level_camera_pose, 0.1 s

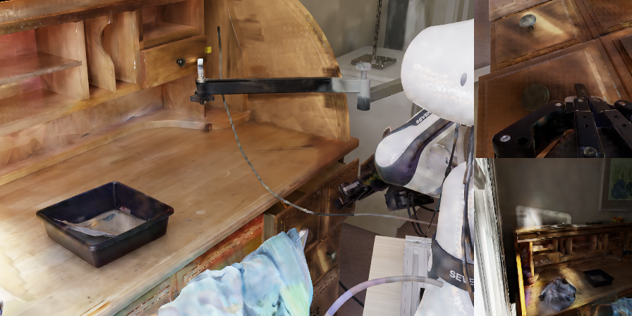R 235 637 1183, -49 78 39, -77 -18 -61, 0. Camera 715, 0 40 91, 100 0 0
R559659546451578539423482439000

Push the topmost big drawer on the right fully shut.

R555657551448572545421480442000
